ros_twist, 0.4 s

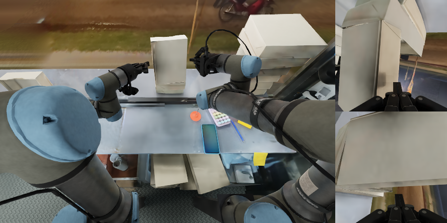R 684 -128 231, 68 58 -45, 51 7 86, 0. L 654 104 232, 78 -52 -33, 46 85 -26, 0. Camera 89 -3 737, 49 1 -87, 0 -100 -1

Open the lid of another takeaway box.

right_twist: {linear: {x: 0.016, y: 0.050, z: -0.010}, angular: {x: -0.04, y: 0.24, z: 0.03}}
right_gripper: {position: 0.000}
left_twist: {linear: {x: 0.026, y: -0.051, z: -0.011}, angular: {x: -0.03, y: 0.22, z: 0.01}}
left_gripper: {position: 0.000}
